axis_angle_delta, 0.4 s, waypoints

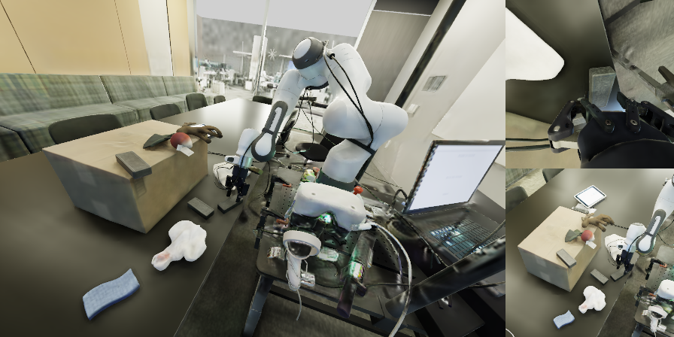R 380 5 41, 1 44 -90, -87 45 21, 69. Camera 196 563 595, 17 -83 -53, -95 -29 15

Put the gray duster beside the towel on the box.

position: 0.4 0.9 -2.3; rotation: 0.37 -0.46 0.81 1.0; gripper: 3.0
